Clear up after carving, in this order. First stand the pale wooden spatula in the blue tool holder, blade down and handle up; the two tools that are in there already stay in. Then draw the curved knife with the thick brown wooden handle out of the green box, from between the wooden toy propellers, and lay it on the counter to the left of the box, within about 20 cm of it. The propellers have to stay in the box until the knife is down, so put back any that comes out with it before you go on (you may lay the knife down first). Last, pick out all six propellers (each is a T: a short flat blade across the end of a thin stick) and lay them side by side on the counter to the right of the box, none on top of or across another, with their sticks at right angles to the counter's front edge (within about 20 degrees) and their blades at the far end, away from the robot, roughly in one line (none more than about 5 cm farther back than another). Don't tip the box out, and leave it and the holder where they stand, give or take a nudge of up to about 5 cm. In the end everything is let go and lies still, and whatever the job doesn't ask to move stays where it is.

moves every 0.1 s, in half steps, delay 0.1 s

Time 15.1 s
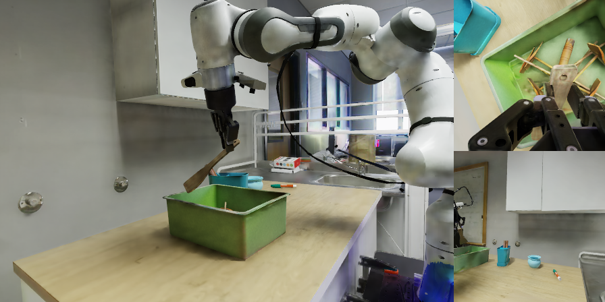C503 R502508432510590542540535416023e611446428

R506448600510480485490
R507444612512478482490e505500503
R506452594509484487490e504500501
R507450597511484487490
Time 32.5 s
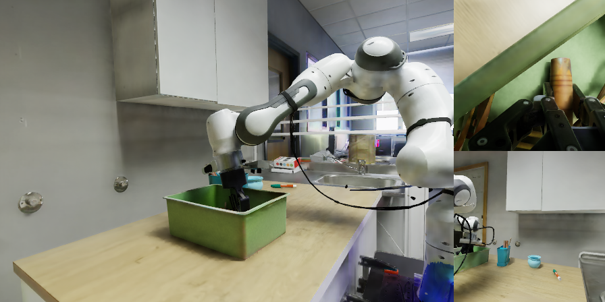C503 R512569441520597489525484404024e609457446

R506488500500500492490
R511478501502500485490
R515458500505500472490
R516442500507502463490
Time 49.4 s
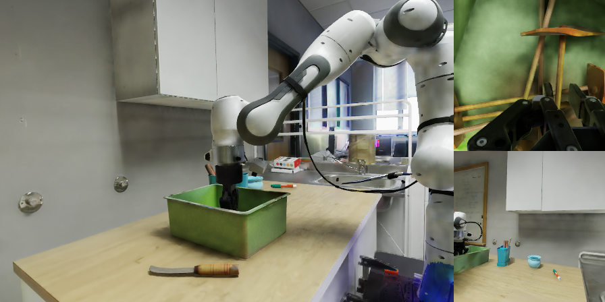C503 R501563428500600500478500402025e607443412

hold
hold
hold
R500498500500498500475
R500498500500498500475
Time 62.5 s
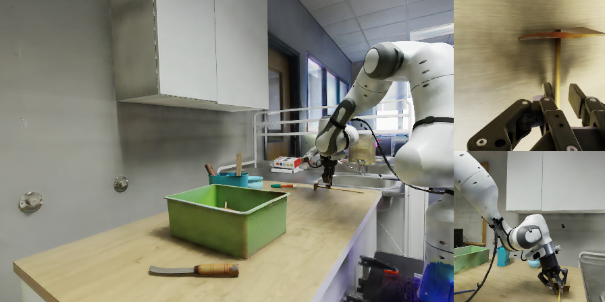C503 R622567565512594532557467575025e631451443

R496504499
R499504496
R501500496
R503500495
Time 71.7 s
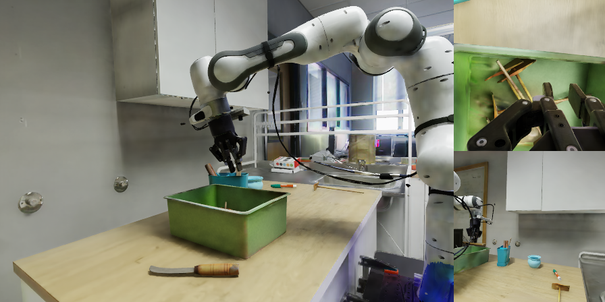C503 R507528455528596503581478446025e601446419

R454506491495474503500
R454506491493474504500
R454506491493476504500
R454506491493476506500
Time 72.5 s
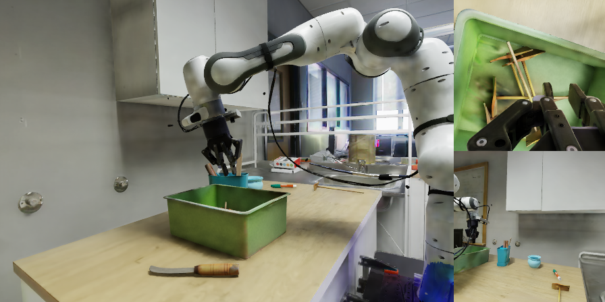C503 R502529451527596508589478461025e599447419

R469502500493490504500
R471502501493492504500
R471502501493492504500
R471502501493494504500
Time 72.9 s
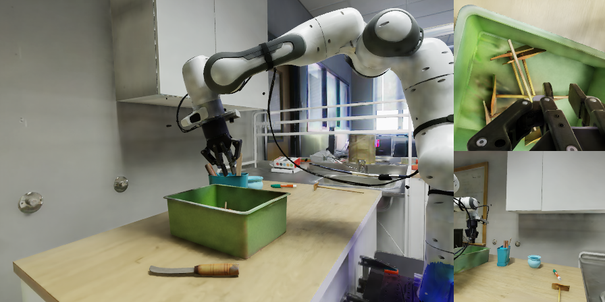C503 R502530451527596508590478463025e599448419

R473502501495494503500
R479502499
R487500499
R495498497
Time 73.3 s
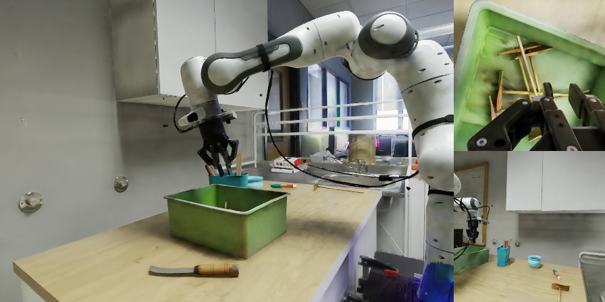C503 R499530451525597507591479465025e597449420

hold
R504498499
R506498500
R506498500
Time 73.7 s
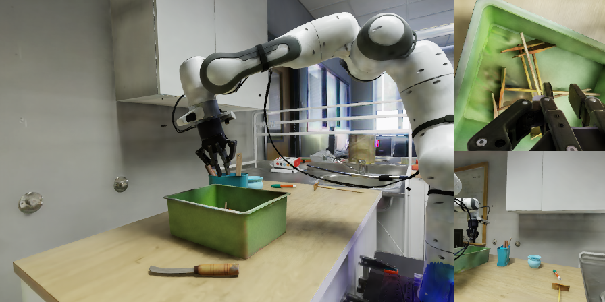C503 R498530451524597506592479466025e597449421

R506498500
R506498500
R506498500
R506498500
R506498500
R493504487500484500500
R476510473502468499500
R466518464502454499500
R456526458501448502500
R466556472499458502500
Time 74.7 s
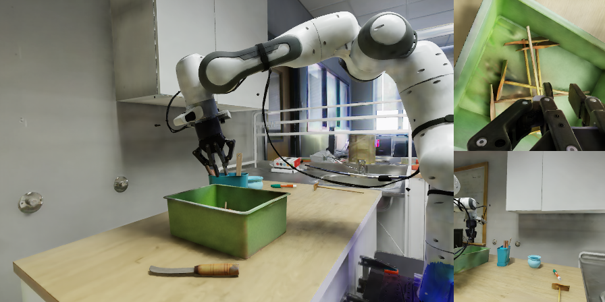C503 R495530448524596511596479480025e596449420

R480584489499472502500
R495596503499484502500
R505604511499490502500
R512604515497494503500
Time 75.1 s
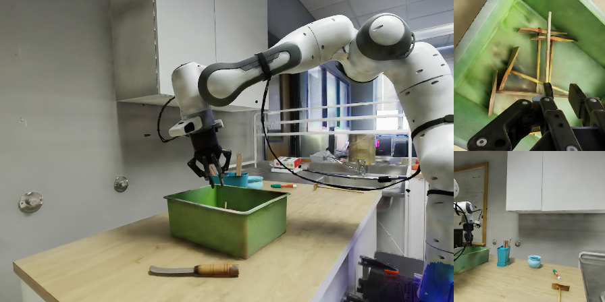C503 R492539445522596515597478494025e594450420

R517596518
R517584516
R512570513
R509558510
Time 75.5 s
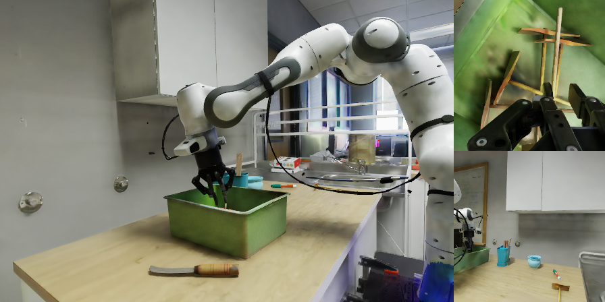C503 R495552447522596514597478496025e594451423

R506550509
R504544507
R504538507
R503534505
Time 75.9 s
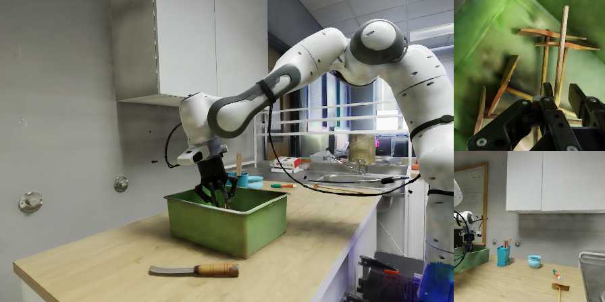C503 R496558448522596514597478497025e594452424

R502532506
R502532506
R502534506
R501528504
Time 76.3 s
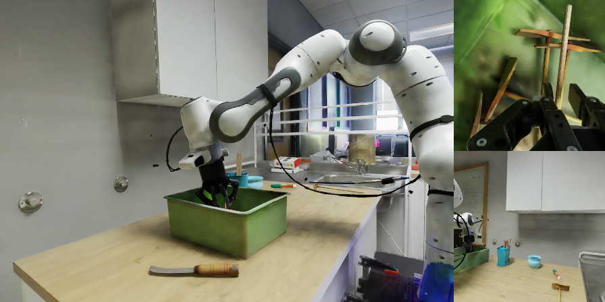C503 R497560448522596514598478497025e593452424

R499524504
R497518503
R497514503
R497514503
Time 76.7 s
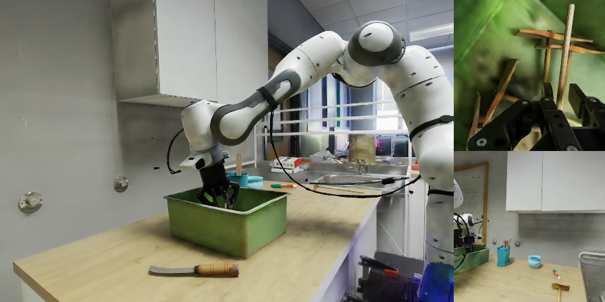C503 R497562448522596514597478498025e593452425

R497514503
R499512502
R500510500
R500504500
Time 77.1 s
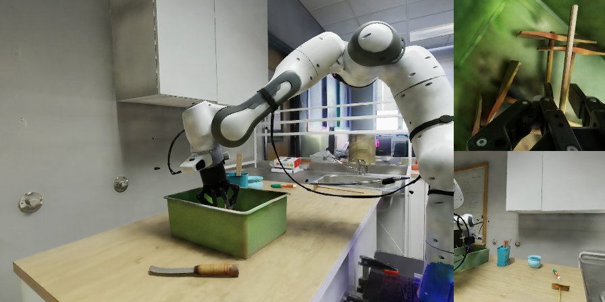C503 R497563449521597514598479497025e593452425

hold
hold
hold
R500498500502500499475
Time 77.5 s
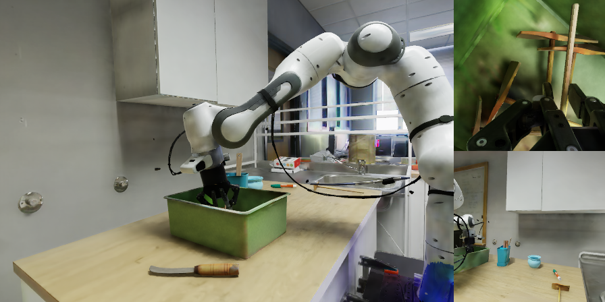C503 R497564449521597514598480496025e593453425

R500498500502500499475
R500498500500500500478
R499498498500500500489
R499498498500500500494
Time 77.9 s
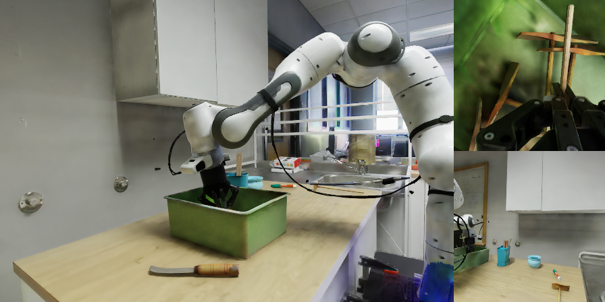C503 R497564449521597514598480496006e593452425

R499498498500500500495
R499498498500500500494
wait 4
R502480501
R506462507
R508432508
R510406508
R514374505
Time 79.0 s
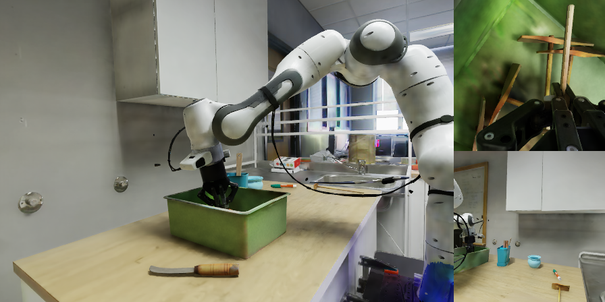C503 R496560450519597516598481495006e595451424

R513352501495498495495
R512342497495496495495
R511342495493496496495
R511390495491496496495
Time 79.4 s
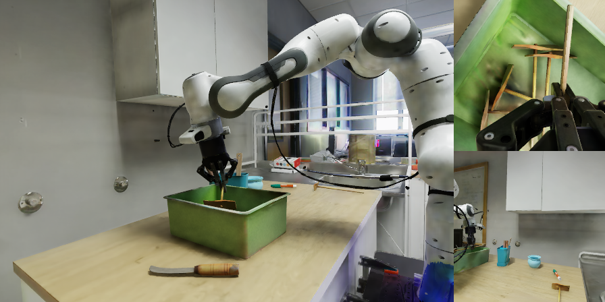C503 R497540451519597518598481493006e599448419

R511436495491496496495
R511478495490496494495
R509498495490496494495
R509500495490496494495
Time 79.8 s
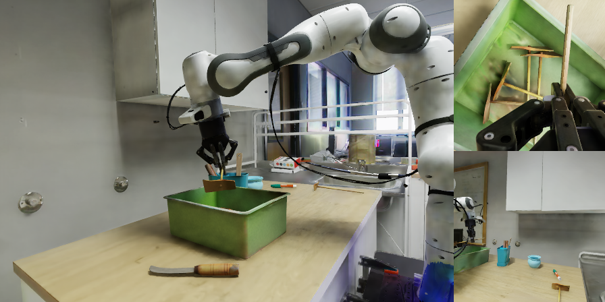C503 R497529451519596518598482493006e601446416

R507500496490496494494
R505500497491498496495
R499498498493498498495
R496498499
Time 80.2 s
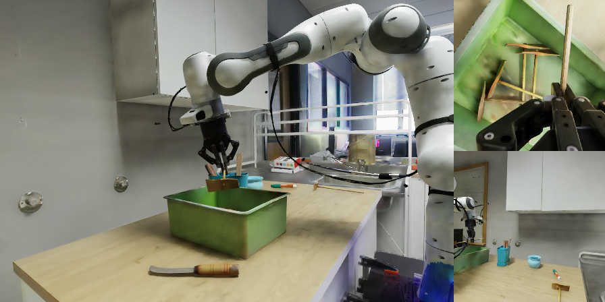C503 R499529451521597515598480495006e601446417

R495498497
R495500497
hold
hold
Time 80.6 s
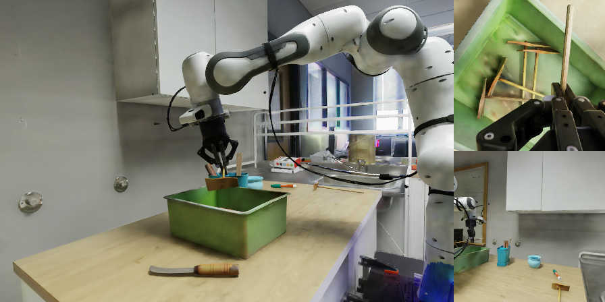C503 R498529450521597514598479496006e600447418

hold
hold
R502476501501510502495
R502452499499518502495
R506416500497534505495
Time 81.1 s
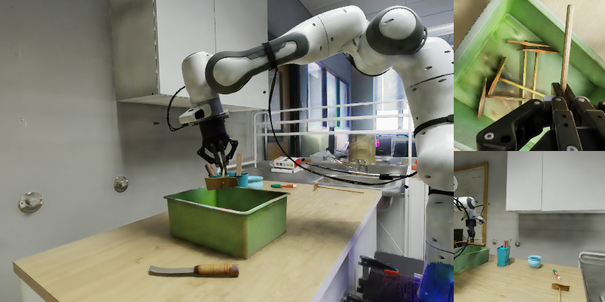C503 R498528450521597513598479495006e600447418

R509390502498546507495
R519380503498554507495
R530380504498558509495
R545392505500560508495
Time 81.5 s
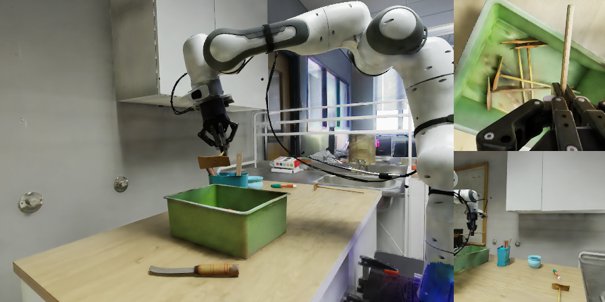C503 R499513450521598506595481477006e601446417

R557402505500560508495
R574418505502560508495
R586428506502562508495
R597446505504560507495
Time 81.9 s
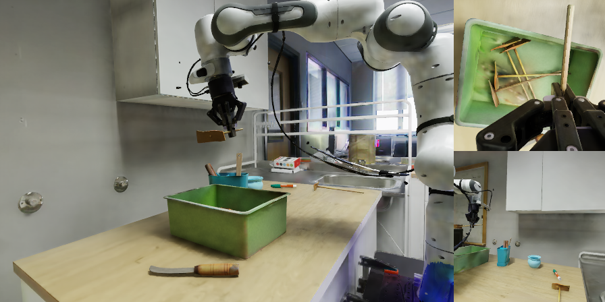C503 R506499450518598498586483452006e606444414

R607464507504558507495
R599482505505548505495
R604496503507544502495
R609504504507544504495
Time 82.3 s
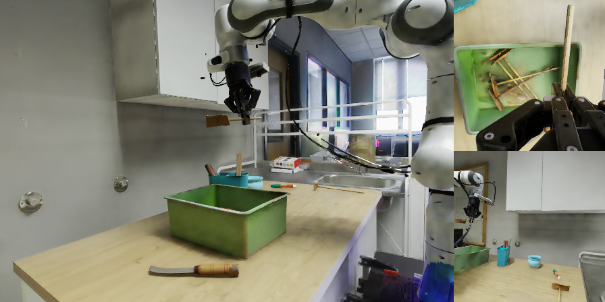C503 R518491451514599492573485434006e614440407

R609508504507544504495
R614514507508548506495
R614520509510550508494
R603524508510546508495
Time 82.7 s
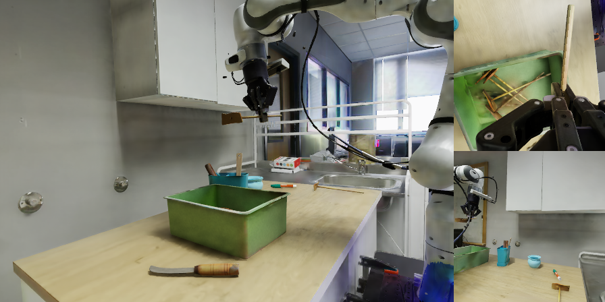C503 R531490451512599489560484422006e622439397

R602536508511550510494
R600544509511552510495
R583544509511546510495
R581554509511548510495
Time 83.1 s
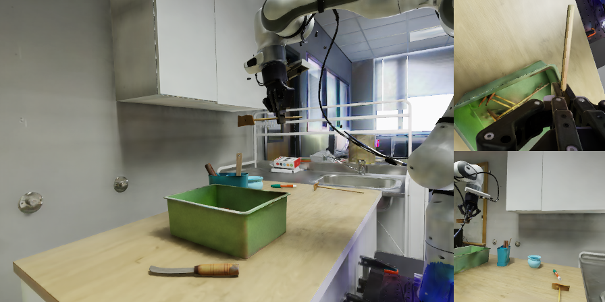C503 R545492452508599488544486411006e629439386

R579564508511554511494
R564558508511546510494e550524423
R562570508513548509494e548526423
R558580507513550509495
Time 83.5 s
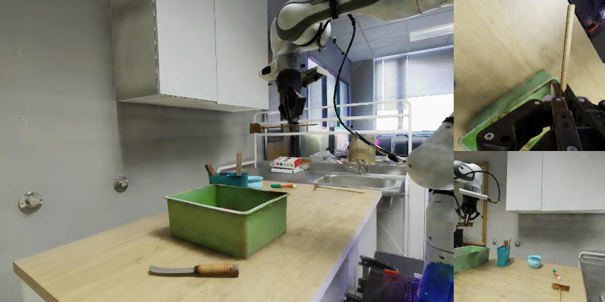C503 R554498453504599489526488404006e634441377

R547570504511544510494
R542580503511544510495
R537588507513548509494
R533584508513544509494
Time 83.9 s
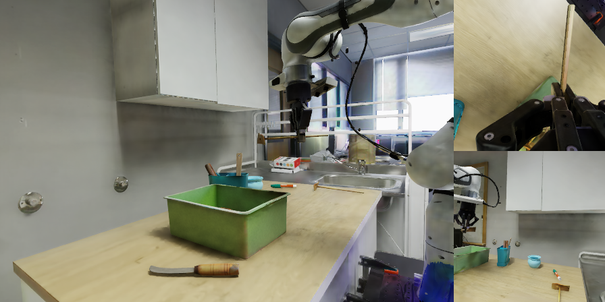C503 R559508453500599490508490401006e638443370

R531594508512544507494
R525598508514546507494
R521602509514546507494
R519608509514546505494
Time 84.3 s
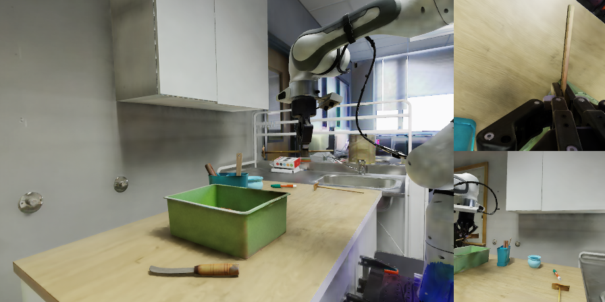C503 R561520453496600492490492401006e639445366

R521608509514546505495
R520610511516546504494
R520608511516548504495
R522608511515548502494e499514473
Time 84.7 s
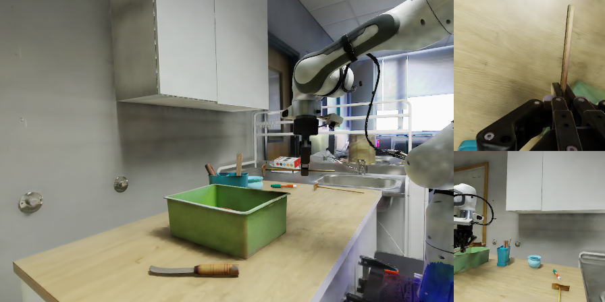C503 R560535453493600495472493404006e638446363

R524606512515548502494e497510480
R522606513515544502494
R520606511513542503495
R518600512511538503494
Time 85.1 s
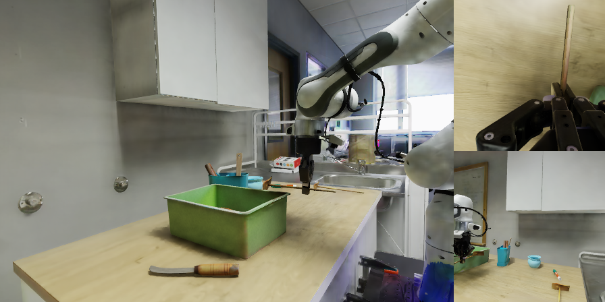C503 R561549453492600500454497411006e636447363

R518582512511532501494
R516570514508522500494
R516558514508516500494
R514550515506512500494
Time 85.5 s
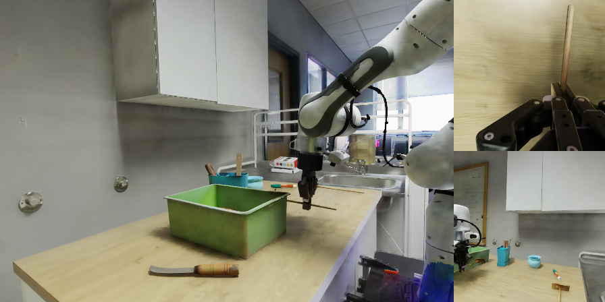C503 R561560452492600503445498417006e634445365

R514544515506510500494
R516538514506510500494
R516534514506508500494
R516532514506508500495
